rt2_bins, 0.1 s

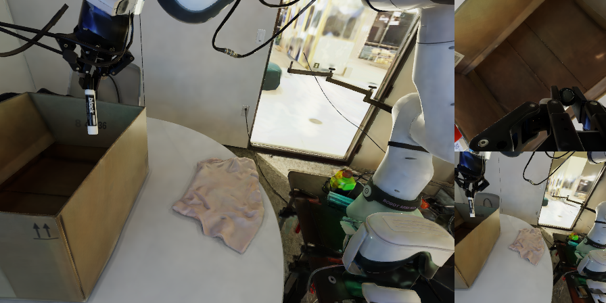R 774 118 396, 44 -5 -90, -52 -83 -21, 18. Camera 458 538 551, 3 -85 -52, -98 -12 14

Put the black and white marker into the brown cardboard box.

0 133 128 125 129 128 129 255
